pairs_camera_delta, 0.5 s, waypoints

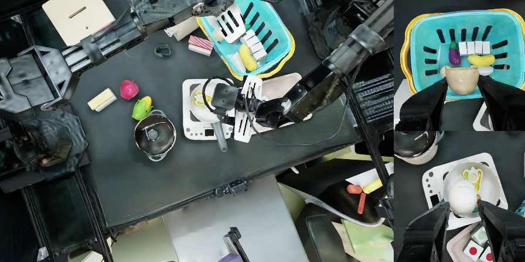R 65 -59 718, -56 -9 83, 24 -97 6, 35. L 82 -271 665, 45 -21 87, 52 85 -7, 37. Camera 859, -1 -7 -100

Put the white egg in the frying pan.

R: position x=-1 y=-2 z=-1 rotation rx=+0.4 ry=-0.5 rz=+0.3 grip=-35 | L: position x=+33 y=-5 z=+95 rotation rx=-6.1 ry=-10.3 rz=-0.7 grip=-37
